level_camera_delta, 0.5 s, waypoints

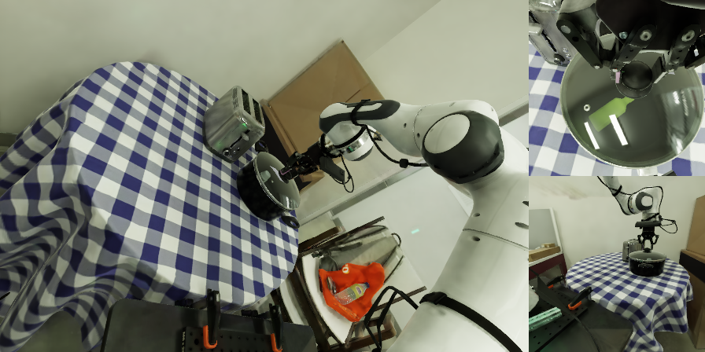R 546 396 780, 0 100 0, 95 0 31, 48. Camera 553, 48 45 75, 68 -73 0

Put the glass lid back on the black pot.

R499501497500500500460
